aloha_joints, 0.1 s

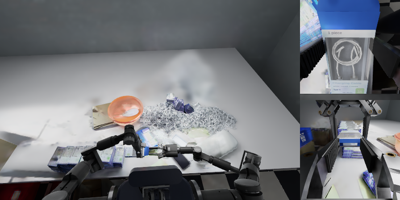R joints -60 53 22 -95 143 31 -105, 383 -4 205, 8 99 -11, 100 -9 -1, 37. L joints -135 -92 158 -107 -48 109 6, 390 62 183, -1 -17 -99, -100 7 0, 69. Camera -88 20 1280, 67 -3 -74, -6 -100 -1
[-2.354, -1.608, 2.757, -1.871, -0.841, 1.907, 0.102, 0.92, -1.046, 0.927, 0.387, -1.655, 2.496, 0.541, -1.835, 0.50]

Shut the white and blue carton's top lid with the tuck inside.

[-2.350, -1.612, 2.757, -1.870, -0.843, 1.904, 0.099, 0.84, -1.039, 0.930, 0.380, -1.656, 2.491, 0.533, -1.827, 0.49]
